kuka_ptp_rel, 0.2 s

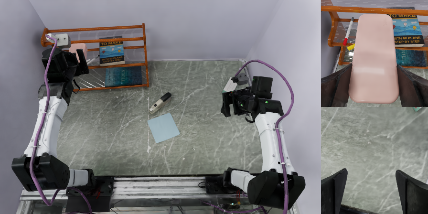R joints -10 69 65 -48 -16 -20, 295 -318 208, 62 18 -76, 27 -96 -1, 79. L joints 4 80 78 -16 -4 0, 439 345 338, 95 13 -29, 13 -99 -1, 70. Camera -135 4 952, 50 -1 -86, -1 -100 1

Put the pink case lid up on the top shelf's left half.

R: GRIP(79.0)
L: PTP_REL {A1 -0.22, A2 0.65, A3 0.48, A4 0.03, A5 -0.44, A6 0.12}
L: GRIP(28.7)
